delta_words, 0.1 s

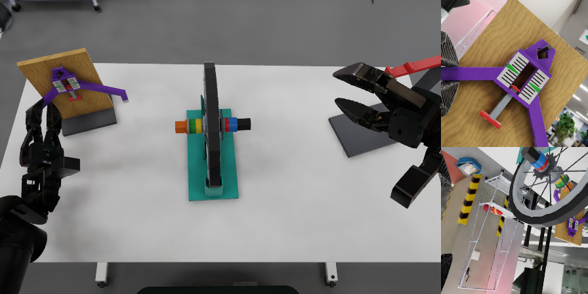R 210 486 351, -71 30 64, -35 -94 5, 76. L -424 738 463, -10 -14 99, 59 79 17, 16. Camera 861, 2 90 42, 100 -3 0

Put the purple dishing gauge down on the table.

R down 3 near 2 tipaway 0 open 1 L right 0 tipaway 0 close 16
